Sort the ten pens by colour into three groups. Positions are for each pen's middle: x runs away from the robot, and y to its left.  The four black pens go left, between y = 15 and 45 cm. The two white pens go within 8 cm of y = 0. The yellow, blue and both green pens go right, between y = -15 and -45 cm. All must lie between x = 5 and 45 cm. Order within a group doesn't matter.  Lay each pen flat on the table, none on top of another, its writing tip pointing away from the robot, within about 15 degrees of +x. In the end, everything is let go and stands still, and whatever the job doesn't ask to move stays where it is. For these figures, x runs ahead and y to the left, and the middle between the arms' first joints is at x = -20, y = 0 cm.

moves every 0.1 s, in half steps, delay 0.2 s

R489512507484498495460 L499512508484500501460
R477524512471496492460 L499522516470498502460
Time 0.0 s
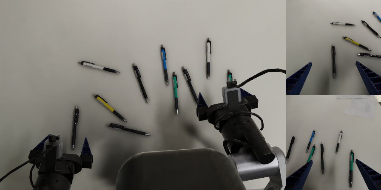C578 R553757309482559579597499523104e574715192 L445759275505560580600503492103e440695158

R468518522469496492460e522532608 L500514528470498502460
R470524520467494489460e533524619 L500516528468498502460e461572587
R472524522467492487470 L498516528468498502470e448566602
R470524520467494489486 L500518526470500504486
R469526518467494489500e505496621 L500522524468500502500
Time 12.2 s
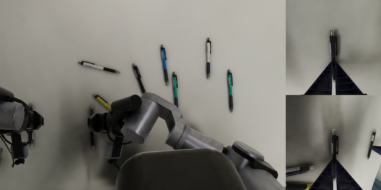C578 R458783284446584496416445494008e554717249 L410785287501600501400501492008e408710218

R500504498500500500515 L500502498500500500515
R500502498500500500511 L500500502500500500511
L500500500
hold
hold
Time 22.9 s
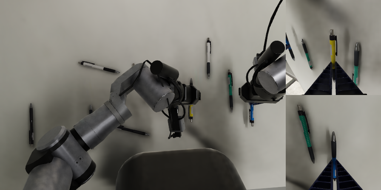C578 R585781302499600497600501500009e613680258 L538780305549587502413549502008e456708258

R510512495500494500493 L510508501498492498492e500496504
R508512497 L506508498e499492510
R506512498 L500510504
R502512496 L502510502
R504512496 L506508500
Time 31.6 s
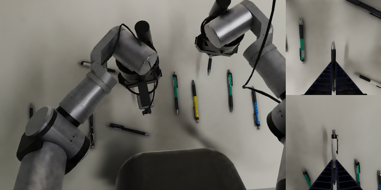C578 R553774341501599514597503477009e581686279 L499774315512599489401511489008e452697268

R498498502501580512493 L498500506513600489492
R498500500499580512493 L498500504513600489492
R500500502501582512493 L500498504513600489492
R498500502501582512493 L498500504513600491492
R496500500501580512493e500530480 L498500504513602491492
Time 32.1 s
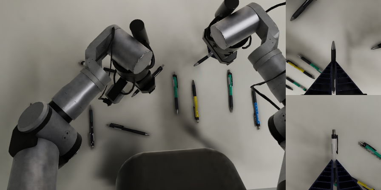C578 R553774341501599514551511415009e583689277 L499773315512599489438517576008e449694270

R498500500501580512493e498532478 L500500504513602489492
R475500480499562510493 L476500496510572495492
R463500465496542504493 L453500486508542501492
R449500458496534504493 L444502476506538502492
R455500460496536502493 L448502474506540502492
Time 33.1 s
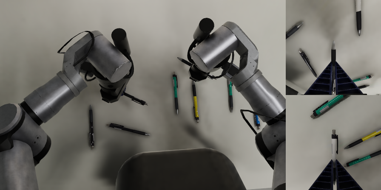C578 R540774328504600508451509413009e579701268 L482774309505600492548504588008e432692269

R455504458496534502493 L450504478506538500492
R455502460496536502493 L450506478506540500492
R455504458496536502493 L448506476506538502492
R455506458496536502493 L450508476506538502492
R455508458496536502493e484508495 L450510478506538502492
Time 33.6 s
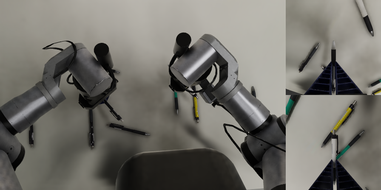C578 R529775318504600502424505436009e572707265 L468774303501600496576501565008e419691263

R457510459496536502493e488502499 L450512476506538502492
R459510463498534502493 L450512476506538502492
R457514463496534502493 L453516478506538500492e463500465
R463518465496530502493 L459518481506534500492e471502466
R476514476496520502493e498498504 L473516486504522500492
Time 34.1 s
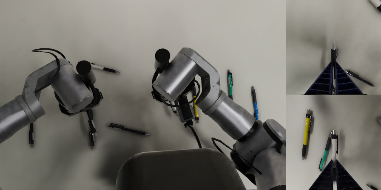C578 R519777307503600498406502466009e567710262 L454777297499600502594500535008e408688257

R483516481496520502493e505492510 L481516491504520502492
R491516491498520498493 L483518493504522502492
R487516487498518500493 L484516493502522500492
R489514491498514500493 L488512495502516500492
R494514494498508500493 L492512497502508500492
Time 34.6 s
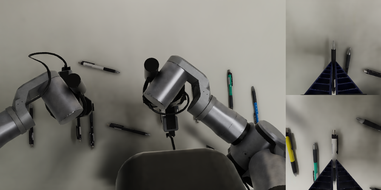C578 R513781302501600494401500487009e564711261 L448781294499600506599500513008e403688251

R496512498e506496506 L496512498
R496512498e508494507 L496512500
R500512502 L496514500
R498512500 L498514500
R498508500 L502510498
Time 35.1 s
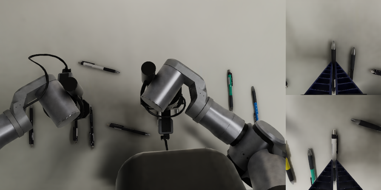C578 R512784300500600493400500493009e563711261 L446784293499600507600500508008e402688250

R498504500502498500515 L502506500500500500514
R498504498502498500515 L502504500500500500514
R498502498500500500511 L502502500500500500511
hold
hold
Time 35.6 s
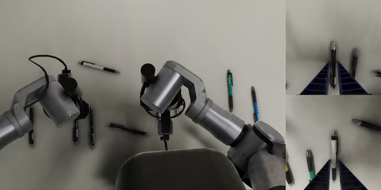C578 R511786300500600494400500492021e563711261 L445785293499600506600501508020e402689250

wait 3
R500492502 L504488504
R500486502 L503476508
R502476504502500502507 L512464527500518502507
R506472504502500500507 L515460541500534506507
R506482502 L514474531502562506500
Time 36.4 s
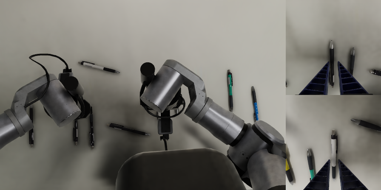C578 R511784300500600494400500493023e563711261 L446783294499600506600501505022e403688251

R500494502 L503492510500588506500
L498500500497594508500
L498496504500592506500
R508490505 L508488525500568506500e515496517
R513478509502500500500 L517480543497544508500e532502528
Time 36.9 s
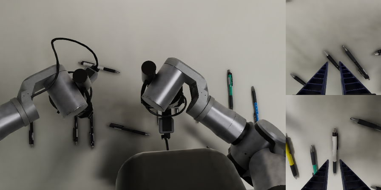C578 R512781301500600494400500493028e564710262 L448779298497600506584506447027e405684257

R517476515 L528480558500538506500
R519480515504500502500 L524482558500538506500
R523484518 L522488556500538506500
R523488516 L522490558500536506500
R525492518502500500500 L522494556499536508500
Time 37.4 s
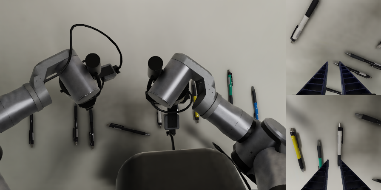C578 R516776304500600496400500493028e568709263 L453776309494600507545509411027e414683265

R525492520 L524494558499536508500
R523498518504500500500 L522498554500536506500
R519502515 L518498550500530504500
R515502511 L513500535500520504500
R513504509 L512500529500520504500
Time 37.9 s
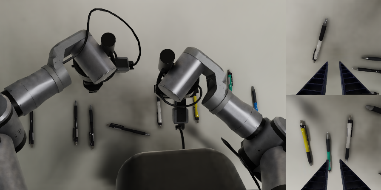C578 R522775308500600498400500493028e572708263 L459775323491599508511509401027e427682273

R512506507502500500500 L508502525500522504500
R510506507 L508500523500518504500
R510506505 L507500519500516502500
R506504502 L507498513500508500500
R504506500 L503500508500508502500
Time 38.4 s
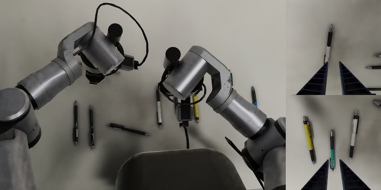C578 R524776310499600499400499493028e573708263 L461776329489599509494509401027e434682275

R504508500 L505504508500514502500
R504508500502502500500 L505504510500514502500
R504508500 L503504510500514502500
R504508500 L505504512500516502500
R504506500 L503502508500510502500
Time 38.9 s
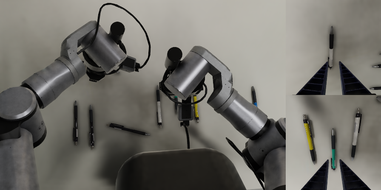C578 R525777311499600500400499494028e574708263 L462777331488599510481508402027e437682276

R504504498 L504498504
R502502498 L502498502
hold
L502498502
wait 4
R500518500 L504518502500502500494
R498536500 L506536502500502500494
R498538496 L500538498
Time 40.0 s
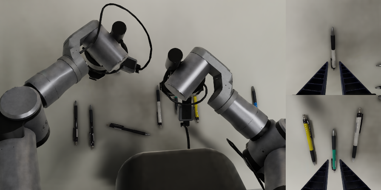C578 R526778311499600501400499494028e574708262 L463778333488599511475508403026e440683276

R498528496 L494530498
R498518498 L494520500
R496512498 L496514498
R496506500500500500472 L496508498500500500478
R498504500500500500472 L498504498500500500478e502494504
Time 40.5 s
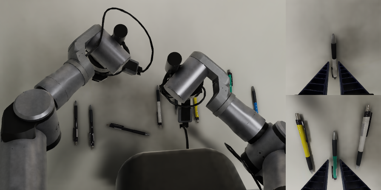C578 R526785311500600501400500494028e573709261 L464785334488599511475508404022e445686275

R498500500500500500486 L496502498500500502491e502492504
R498500500500500500493 L496502498500500502492
R498500500500500500493 L496502498500500500492
R498500500500500500493 L498502498498500500492
R498486500 L498484498
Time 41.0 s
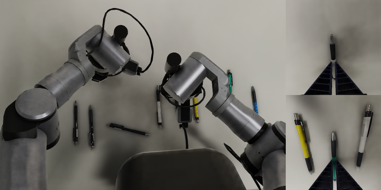C578 R526786311500600501400500494009e573709261 L464785334488599512474508404008e445685276

R498472500 L498464498
R496450502 L500440504
R500438504 L502428504
R498460506 L504454504
R498486506 L502484502
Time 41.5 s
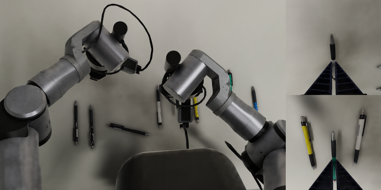C578 R526779310500600500400500494009e573709262 L463777333488599510475507404008e441682277

L500498498
hold
hold
hold
hold
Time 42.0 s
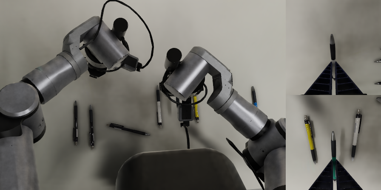C578 R525776311500600500400500494009e574708263 L464774333488599511474507404008e438679277

hold
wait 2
R500498500500454500493 L500500502502482498493
R500500500500410500493 L500500502504466496493
R502500502500398500493 L502500500504464496493
R502502500500396500493 L502502498504464496493
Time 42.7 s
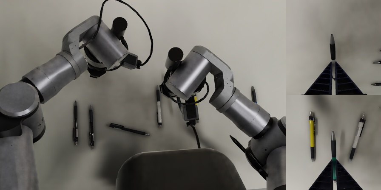C578 R525776311499600500402499480009e575707264 L463773333488599511480508402008e438679277

R504502502502398498493 L502504498504462496493
R504502502502398498493 L500504496504462496493
R502502502500398498493 L500502496504464496493
R504504502500400498493 L500502498504464496493
R504504502500398500493e493486516 L502504498504462496493
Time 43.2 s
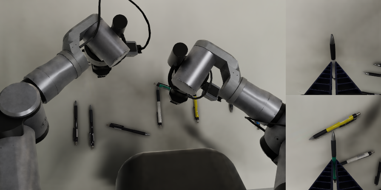C578 R525775311499600500473500404009e581699270 L463773333488599511519513403008e440679277

R506502502500398498493e489490513 L502504498502462496493
R515502493500428500493 L521504482500462496493
R527502484500456500493 L541504465498462496493
R538504479500462498493 L553504456496466496493
R532504476500460500493 L551504458496464496493
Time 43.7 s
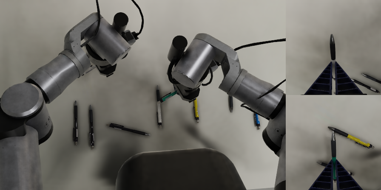C578 R527775310499600500552500415009e581694274 L466773331487599509554515417008e442680277

R532504478498460500493 L551504458496464494493
R534504478498462500493 L551506456494464494493
R534504478500462500493 L551506456494464496493e521522492
R536506477500462500493 L553506458496462496493
R534508476500460500493 L553508458496462494493
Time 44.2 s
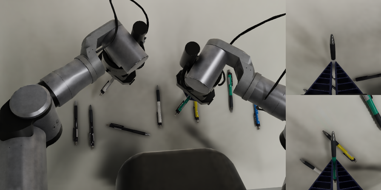C578 R536776306500600500580500439009e589692272 L478774321490599503580510441008e446683277

R534510478500460500493 L551510458496464496493
R532512476498462500493e521502482 L549512458496464496493
R532514478498462500493e519504481 L549514458496464496493
R529518482500464500493 L545518461496464496493
R525520486500468500493 L543520465496470496493
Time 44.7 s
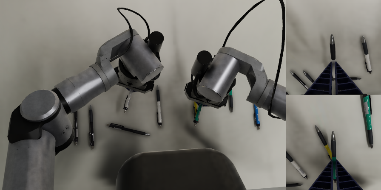C578 R545777300500600499596500473009e596690269 L492776311494600497596505474008e450687275

R517518485500476498493 L530516474498480496493
R511518491500478498493 L521518482498480496493
R507518492500476500493 L517520485498478496493
R508518495500480500493 L515520485498480498493
R508514497498486500493 L513514489498484498493
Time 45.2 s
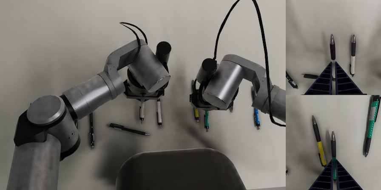C578 R549781298500600500600500499009e599690267 L499780304498600494600501498008e452691272

R508512497498494500493 L511514493498492498493
R504510498 L506514496
R502512496 L504514496e508494503
R502512496 L502514496e506494504
R500512496 L498512500
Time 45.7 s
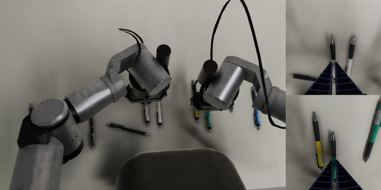C578 R550784297500600500600500507009e599690266 L502783302501600493600500508008e454693271

R502510498 L500510498
R502508498500498498515 L502506498500500500515
R502506498500500498515 L502506498500502500515
R500504498500500500511 L502504498500502500511
L502502496
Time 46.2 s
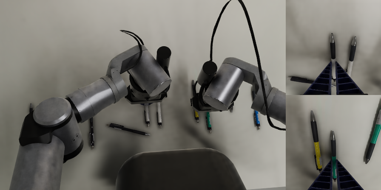C578 R550785297500600500600500508016e599691266 L502785303500600493600500508015e454692271

L500502498
hold
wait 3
R502490500 L500490498
R504478500 L498478496
R511464511500502500506 L489466487502482502506
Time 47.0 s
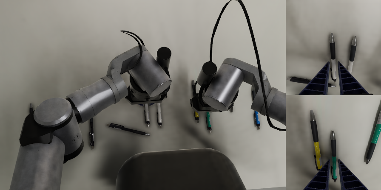C578 R551785297500600500600500508022e599690266 L502785302500600493600500507021e454693271

R516456521500502500506 L485458481502466502506
R511472517 L491474485500436502500
R500490506 L498492496500408504500
R511488511 L487490483502428504500
R526478524500502502500 L476480468502456502500
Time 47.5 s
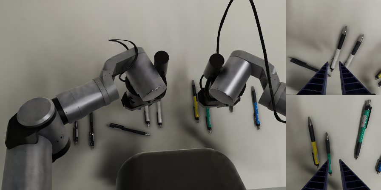C578 R554779300501600499600499506027e601687267 L500779299500600494590502544026e445693271

R537478537 L473480460502464500500
R537484537502504500500 L473486458504464500500
R537490535 L473492458502466500500
R534494533 L477496462502470500500
R522496526500504500500 L480498472502478500500
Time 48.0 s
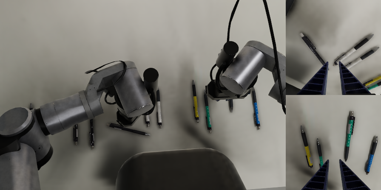C578 R561776305500600499600500506027e604684267 L494775291501600496561503579026e434697266

R516498521 L486502477500480500500
R515502517 L485504483502476502500
R511502515502502500500 L487504485502480502500
R507502513 L489502487500484500500
R503500508 L492500493500492500500
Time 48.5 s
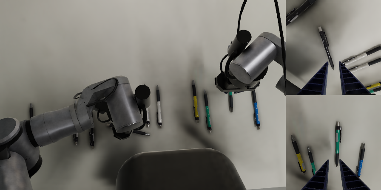C578 R567776311501600499600499504027e604682267 L490776285501600498542502591026e428700261

R502502506500502502500 L492502495502490500500e490492503
R502504506 L494506496502484502500e490494501
R504506506 L492506495502484502500
R502508506 L496506496502484500500
R502506504500502500500 L495508492500486500500
